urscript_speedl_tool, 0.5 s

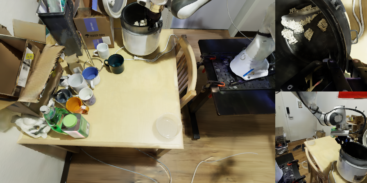R 64 638 745, -12 96 25, 43 27 -86, 15. Camera 887, 0 89 45, 100 0 0

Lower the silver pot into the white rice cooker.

speedl(in_tool([0.001, 0.002, 0.008, -0.01, 0.00, 0.00]), a=5)
rq_move(255)
